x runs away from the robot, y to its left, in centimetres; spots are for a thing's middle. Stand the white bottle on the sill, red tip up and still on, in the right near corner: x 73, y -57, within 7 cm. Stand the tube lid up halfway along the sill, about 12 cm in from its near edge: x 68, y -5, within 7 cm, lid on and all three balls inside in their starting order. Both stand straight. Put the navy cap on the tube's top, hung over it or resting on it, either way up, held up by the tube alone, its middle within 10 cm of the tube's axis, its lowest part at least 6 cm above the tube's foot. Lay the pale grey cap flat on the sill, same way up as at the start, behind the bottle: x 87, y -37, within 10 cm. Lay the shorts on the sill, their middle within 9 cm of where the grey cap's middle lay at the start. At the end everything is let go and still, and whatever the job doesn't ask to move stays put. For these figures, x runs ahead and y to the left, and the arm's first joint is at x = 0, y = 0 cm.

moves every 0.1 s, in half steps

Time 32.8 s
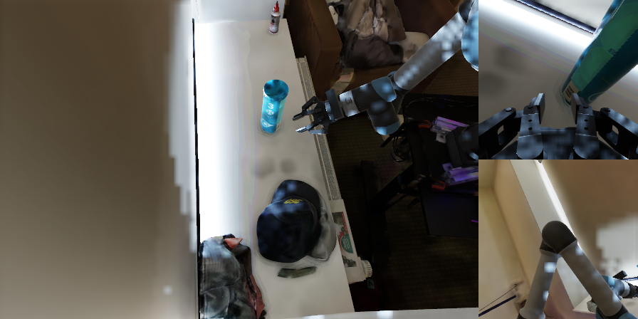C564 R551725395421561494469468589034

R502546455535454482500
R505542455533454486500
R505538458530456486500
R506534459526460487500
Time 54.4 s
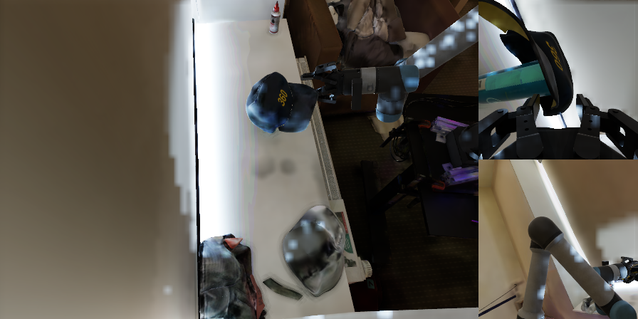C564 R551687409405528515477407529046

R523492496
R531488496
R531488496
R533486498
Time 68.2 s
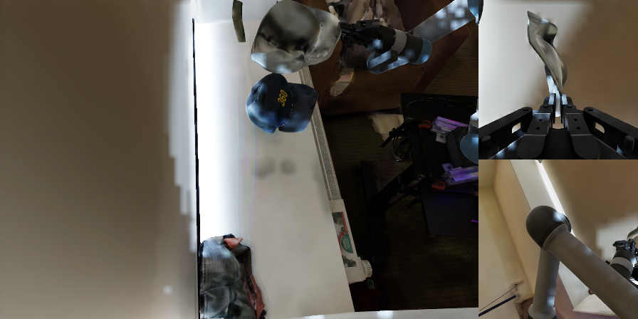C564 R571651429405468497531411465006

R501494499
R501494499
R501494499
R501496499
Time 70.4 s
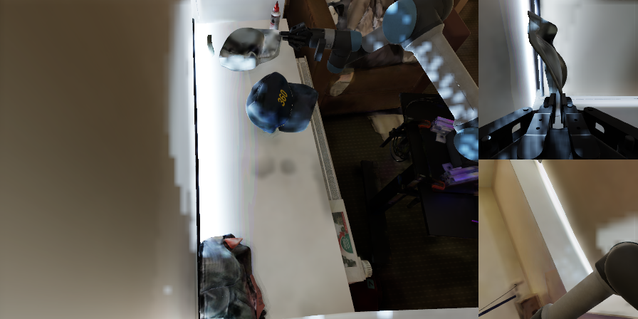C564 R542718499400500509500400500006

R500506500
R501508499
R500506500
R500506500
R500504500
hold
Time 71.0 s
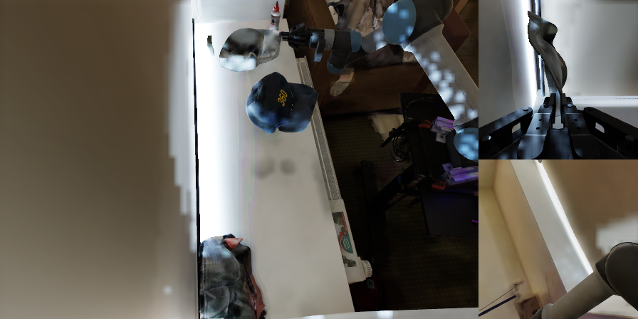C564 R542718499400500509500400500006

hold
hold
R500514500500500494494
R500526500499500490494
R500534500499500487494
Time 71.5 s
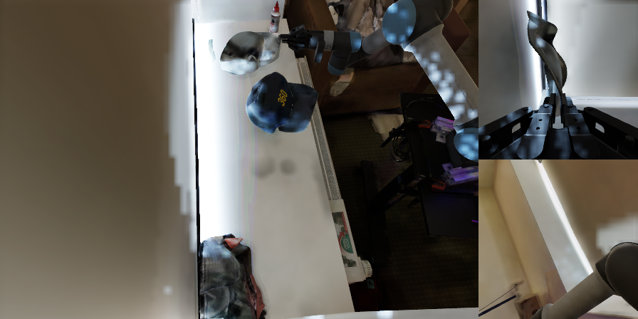C564 R542722498400504509496400501006

R500528500499500487494
R500524500501500489494
R500522500499500487494
R499524501499500484494
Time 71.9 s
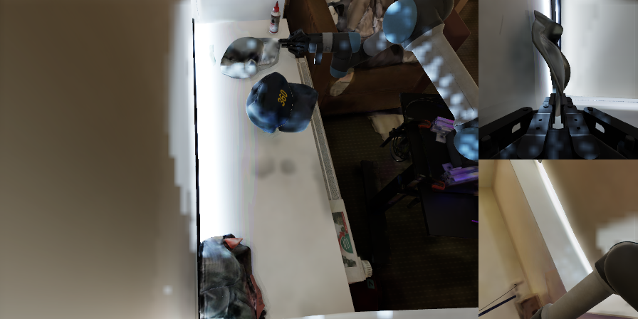C564 R543728498401512509488401502006

R499516501499500487494
R497516500500500482493
R499518499499500474493
R499522499498500464493
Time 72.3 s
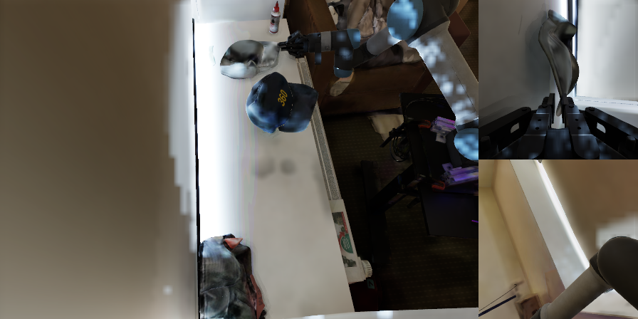C564 R543733499404526508474403503009

R499520499498500464491
R497510497500500479514
R497500497500500492513
R496494498500500500513
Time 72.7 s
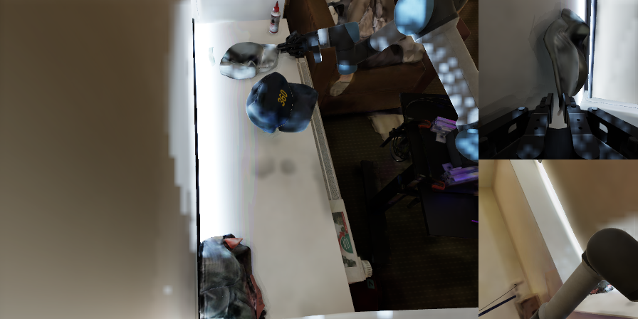C564 R543735499408538508463407504018

R497496497500500500511
R497494497
R499494499
R497496500
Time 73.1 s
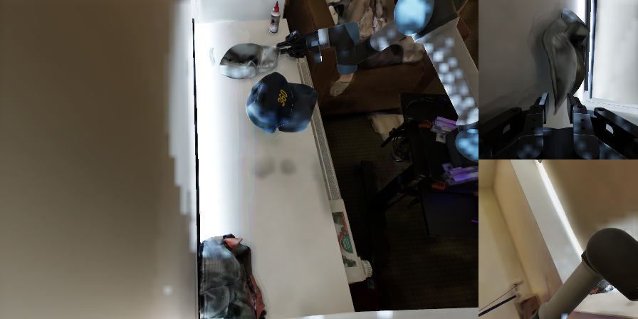C564 R543735498408538508463407504024

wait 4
R513498499
R524498500
R526500499
R526496499
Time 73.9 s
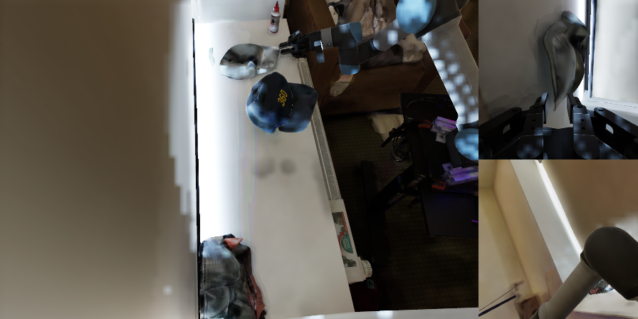C564 R546735498408538508463407504024

R528494499
R527492500
R524488500
R524484500
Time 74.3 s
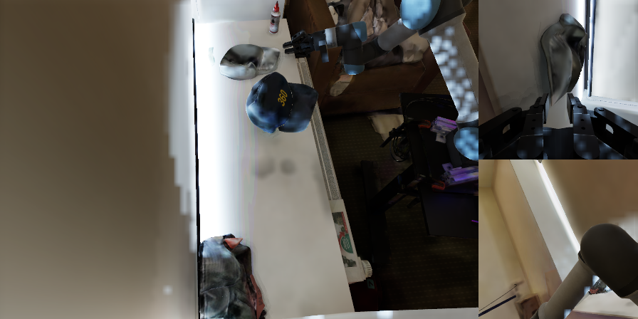C564 R550733498408538508463407504024

R521484500
R521482500
R521480500
R521482500
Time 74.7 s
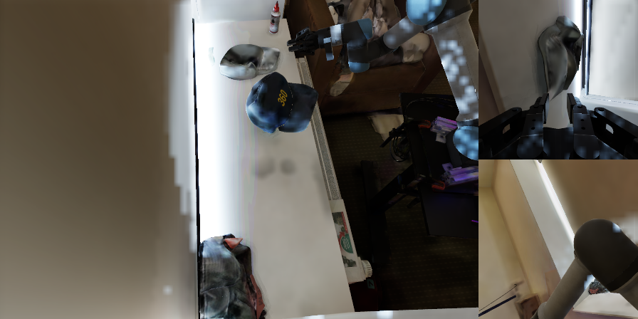C564 R553730497408538508463407504024

R514480501500500500518
R511474501500500500518
R508476500500500500518
R508476500500500500524
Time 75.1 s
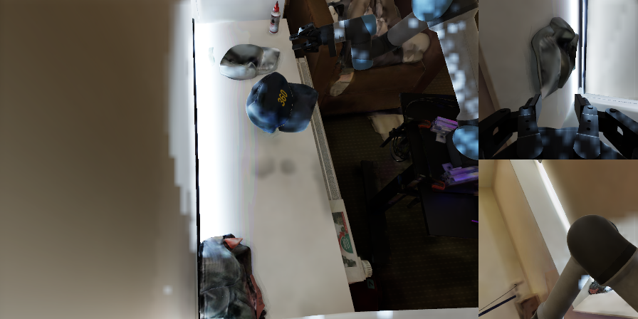C564 R555726497408538508463407503042

R508474500500500500518
R508476500500500500518
R506488500500500500508
hold
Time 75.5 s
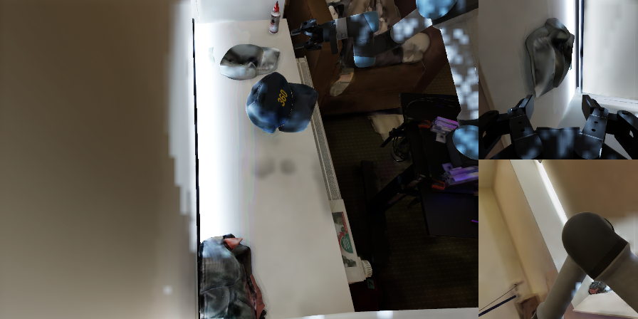C564 R556722497408537508463407503060

hold
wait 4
R486492491
R445466460500498500500
R388428415500496500500
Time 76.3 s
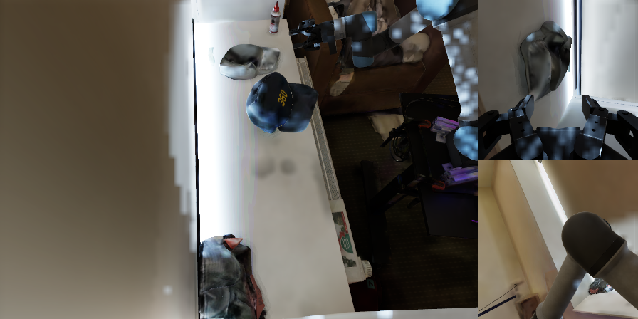C564 R550719493408538508462407503060

R336384360500492500500
R306346306500492506500
R370388359500496506500
R371370326498496510500
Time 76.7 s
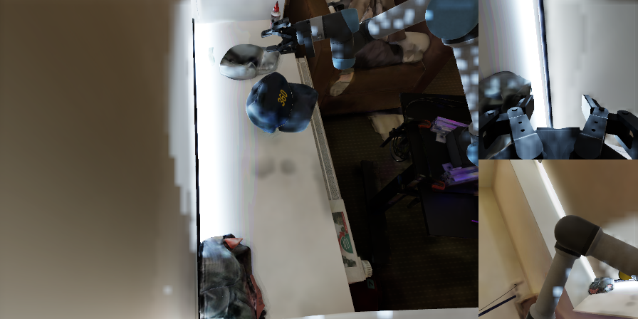C564 R523697465407535504465406502060

R366336273495494512500
R383354295497494511500
R410346283494496514500
R427328251489494515500
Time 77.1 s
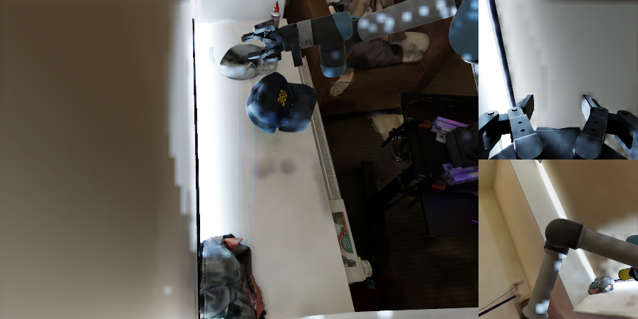C564 R503669427404528500472404504060

R438346279489494515500
R468360297489494515500
R485364304488496516500
R489382327488496514500
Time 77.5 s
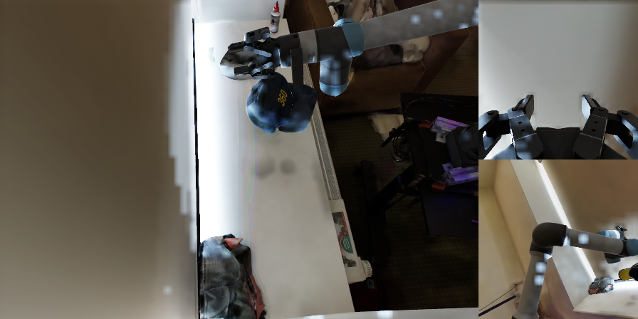C564 R496642387402518495481402511060

R502414374490496509500
R504444421493496507500
R504454432494498505500
R501486483
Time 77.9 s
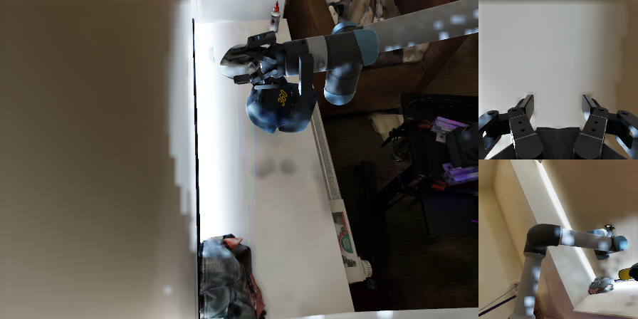C564 R497632373401514492485402515060

R499498496
R499498496
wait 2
R493524474502498496500
R482592408501494483500
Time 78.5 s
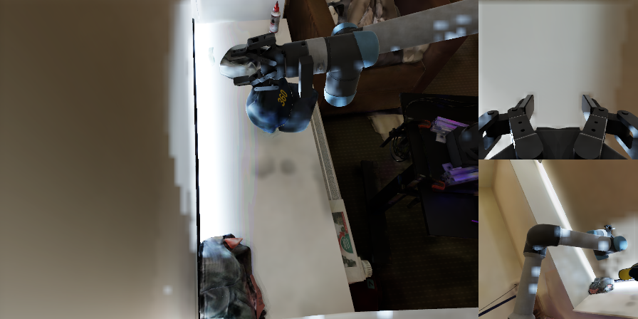C564 R496634370402516492483403514060

R477688313503490468500
R484656348501492475500
R503700303506490468500
R536750255514486458500
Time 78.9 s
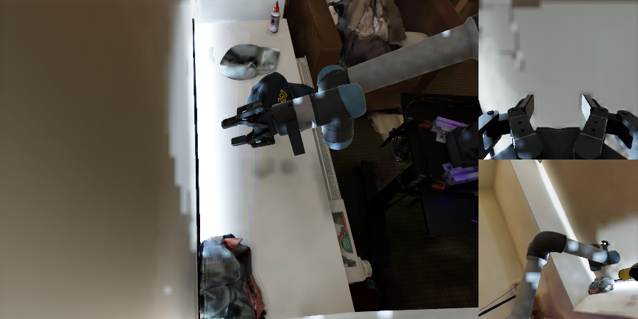C564 R495666337407534487464407511060

R536722282512488462500
R569720293517486466500
R597724294520486466500
R589696321520486471500
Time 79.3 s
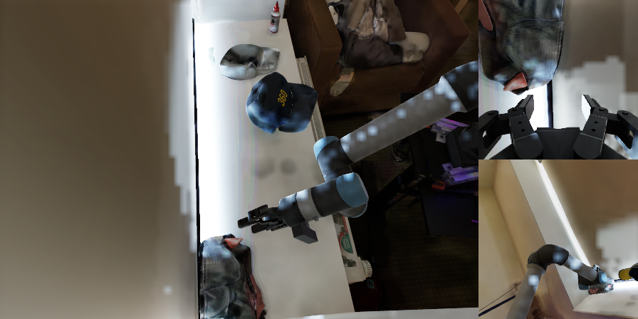C564 R509708296419557484443418496060

R582648373518490478500
R560600420514492485500
R550584433511494488500
R514526485
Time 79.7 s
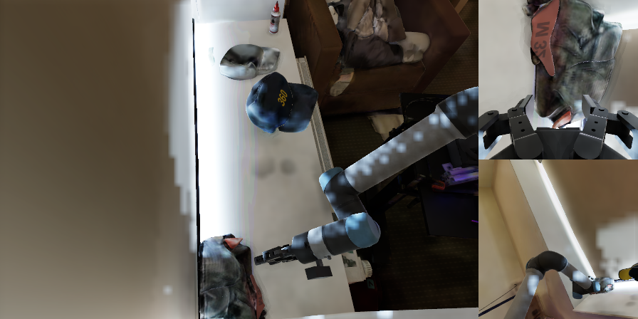C564 R518724282425564485437423488060

R501510501
R501510501
R501510501
R501508501
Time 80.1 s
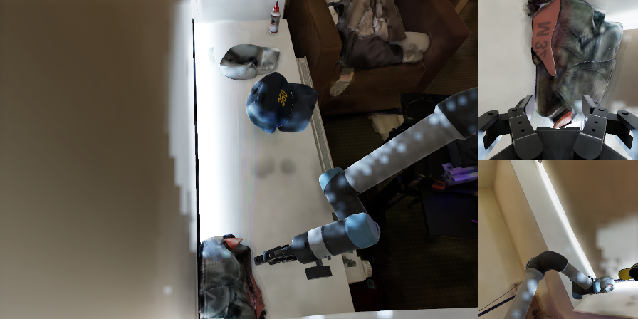C564 R518725282425564485437423488060

R500506500
hold
hold
hold
hold
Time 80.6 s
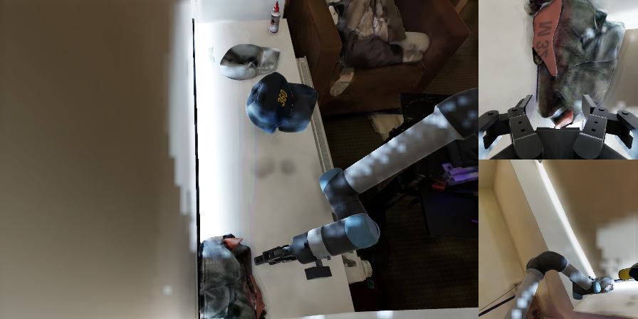C564 R518726282425565485437424487060

R493508501500502500487
R484518501500504500487
R479524500500506500487
R479526500500506500500
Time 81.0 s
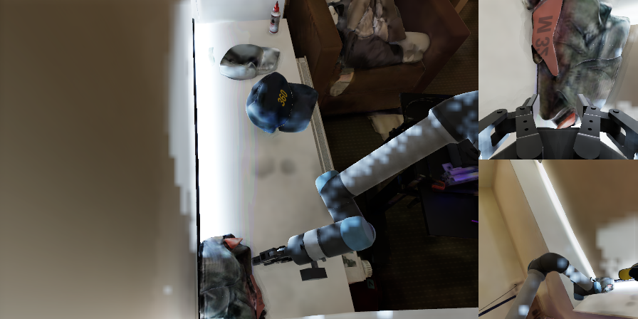C564 R516729282425565487436424489047

R479524500500506500500
R479526500500506500500
R479524500500506500500
R486516499
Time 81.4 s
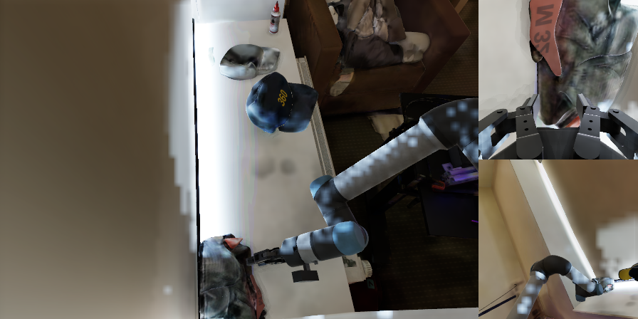C564 R512733283424565490436424491047

R485514498
R482516495
R480516496
R487510498
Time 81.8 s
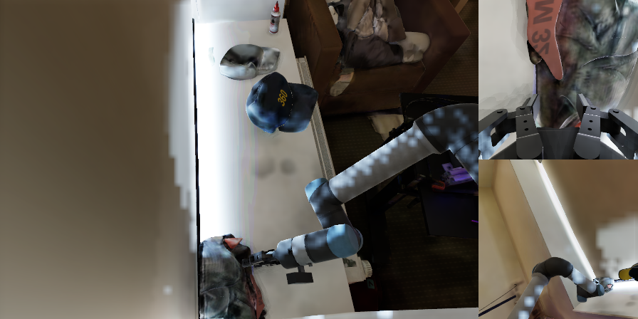C564 R509736282424564490436424491047

R492506500
R490508498
R489508499
R493506501499502499460
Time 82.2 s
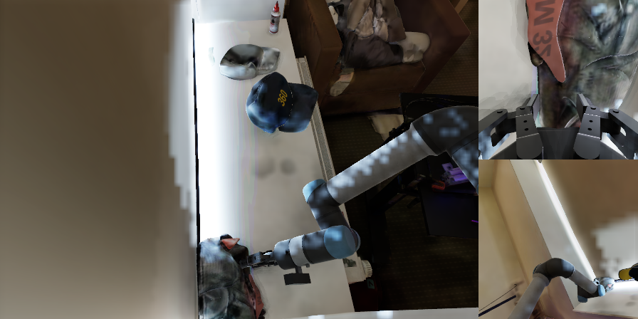C564 R508737282424564490436424491046

R496502501499502499460
R499500501500500500460
R499498501500500500468
R500500500500500500479
